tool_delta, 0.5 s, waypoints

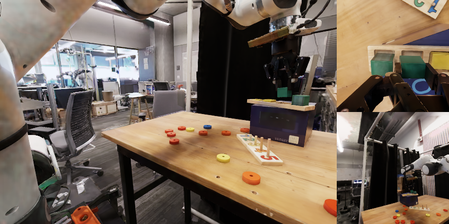R 393 43 571, 2 99 -11, -37 11 92, 34. Camera 231, -1 20 98, 100 3 0

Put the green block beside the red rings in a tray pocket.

R496500506503498499467
